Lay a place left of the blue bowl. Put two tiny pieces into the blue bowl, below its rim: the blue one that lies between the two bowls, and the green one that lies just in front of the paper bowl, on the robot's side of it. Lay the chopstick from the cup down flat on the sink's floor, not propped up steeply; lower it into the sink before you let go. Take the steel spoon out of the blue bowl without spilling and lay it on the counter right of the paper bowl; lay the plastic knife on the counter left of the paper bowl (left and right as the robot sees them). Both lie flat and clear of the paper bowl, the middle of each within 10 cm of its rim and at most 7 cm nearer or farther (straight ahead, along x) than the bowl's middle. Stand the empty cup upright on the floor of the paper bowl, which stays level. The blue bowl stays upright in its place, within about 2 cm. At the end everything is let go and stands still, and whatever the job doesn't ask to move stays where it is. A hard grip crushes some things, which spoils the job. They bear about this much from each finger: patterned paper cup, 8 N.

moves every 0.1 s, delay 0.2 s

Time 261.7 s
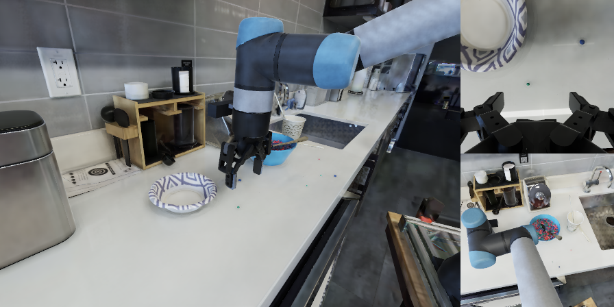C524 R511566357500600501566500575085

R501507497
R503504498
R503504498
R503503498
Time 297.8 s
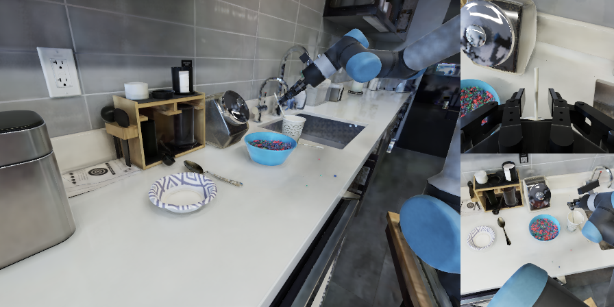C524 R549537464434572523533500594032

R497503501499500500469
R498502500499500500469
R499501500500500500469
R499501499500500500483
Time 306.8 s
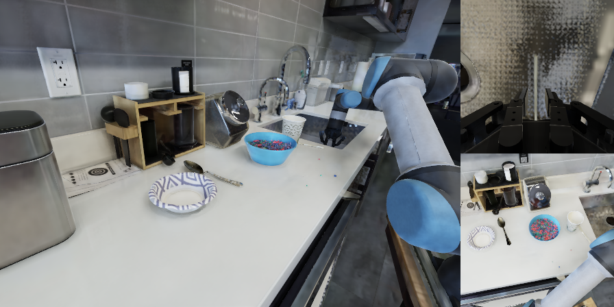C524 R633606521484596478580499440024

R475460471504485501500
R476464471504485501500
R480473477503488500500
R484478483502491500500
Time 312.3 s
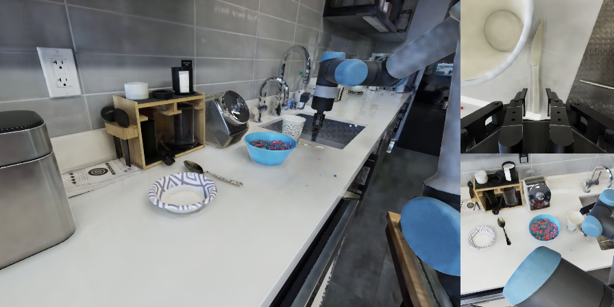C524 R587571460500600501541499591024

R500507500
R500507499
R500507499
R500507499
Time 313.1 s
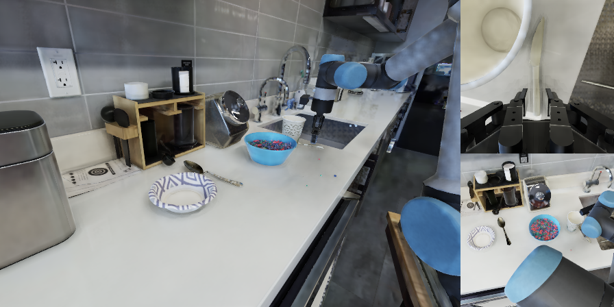C524 R587573460500600501541499591024

R500507499
R500507499
R500506500
R500506499
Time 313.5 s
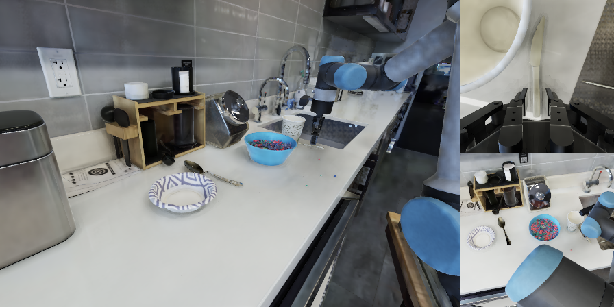C524 R587574460500600501541499591024

R500506500
R500506500
R500505500
R500505500
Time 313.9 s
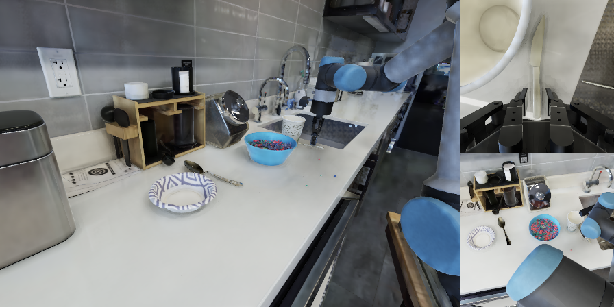C524 R587575460500600501541500591024

R500505500
R500505500
R500505500
R500506500
R500505500
R500503499
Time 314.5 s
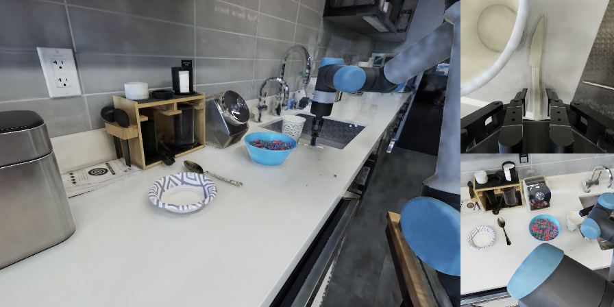C524 R587576460500600500541500591024

R500503499
R500503499
R500502500
R500502500
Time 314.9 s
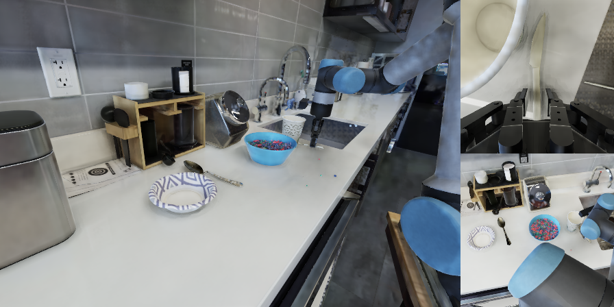C524 R587577460500600500541500591024

R500503500
R500503500
R500502500
R500500500
hold
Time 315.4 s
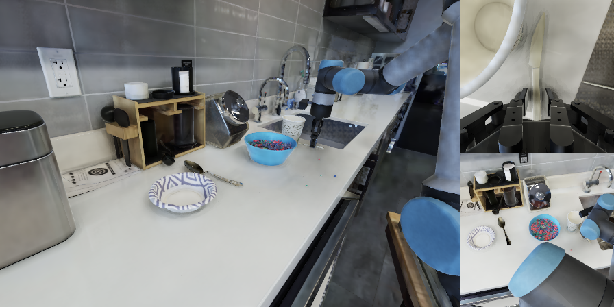C524 R587577460500600500541500591024

R500499500
hold
R500499500500500500492
R500499500500500500492
R500499500500500500476
R500499500500500500484
R500499500500500500485
R500499500500500500490
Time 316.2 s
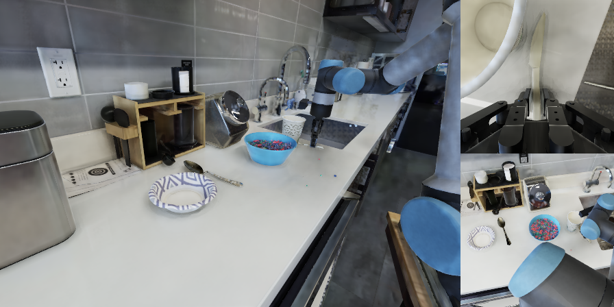C524 R587577460500600500541500591013

R500499500500500500490
R500499500500500500490
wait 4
R509487496
R518474492
R532464485
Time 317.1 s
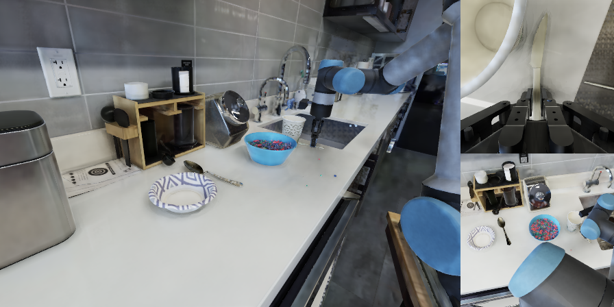C524 R587577459500600500541500591010

R540464480
R535462471
R524459465
R503459458
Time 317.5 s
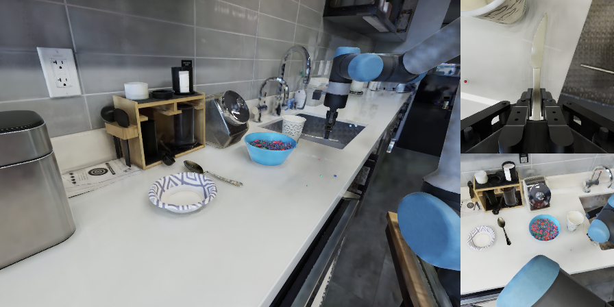C524 R598565454500600500541500591010

R490462455
R480465454
R479465454
R480466456
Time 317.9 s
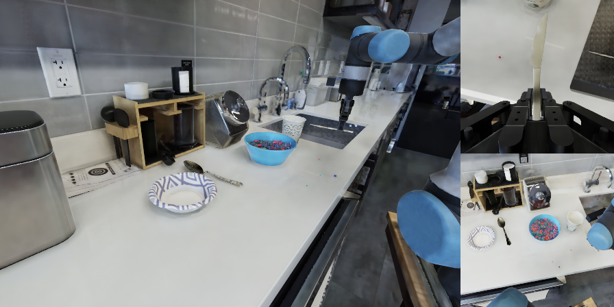C524 R600552439500600500541500591010

R480468458
R488480475
R495491489
hold
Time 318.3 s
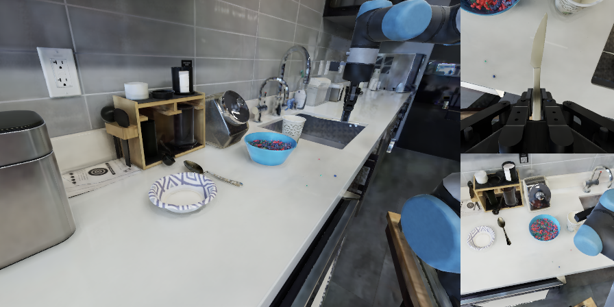C524 R593540424500600500541500591010

hold
R496500500
R484501501
R466502501
R446504500
R428506496
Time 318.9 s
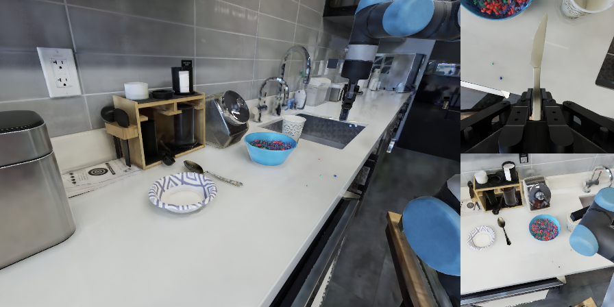C524 R589539422500600500541500591010

R412509490
R399511480
R389514467
R382517452
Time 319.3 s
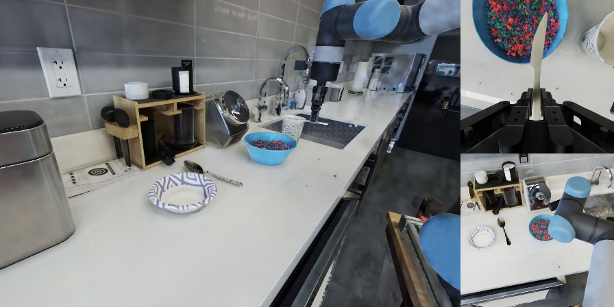C524 R562542419500600500541500591010

R381520437
R382522421
R390524408
R400526398
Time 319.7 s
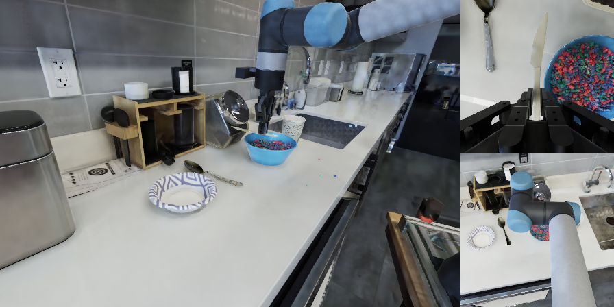C524 R521549398500600500541500591010

R414526393
R429525394
R444523401
R459520414500499500490
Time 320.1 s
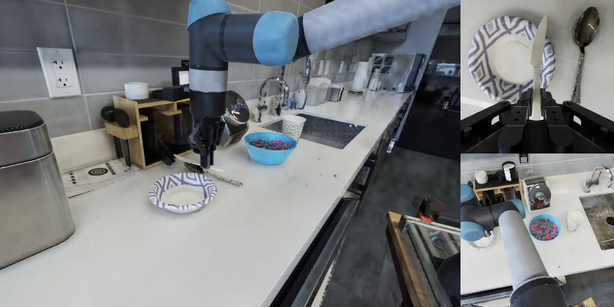C524 R487558360500600500541500591010

R472516434
R483510459
R491504483
R496500496
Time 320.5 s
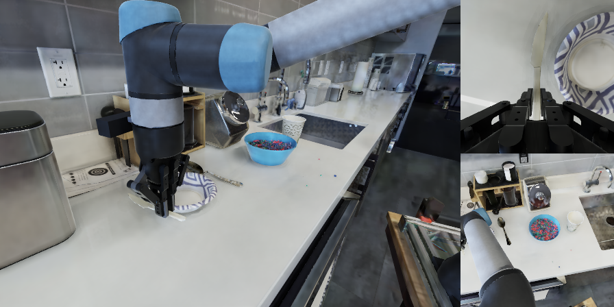C524 R474565330500600500540500591010

R498500500
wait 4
R499505500
R500510500
R500513500
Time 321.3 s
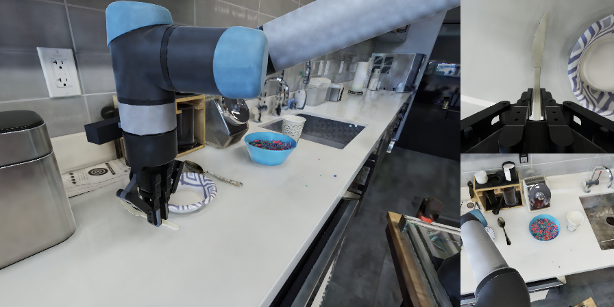C524 R472566328500600500540500591010

R501514500
R501515500
R502516500
R502514500
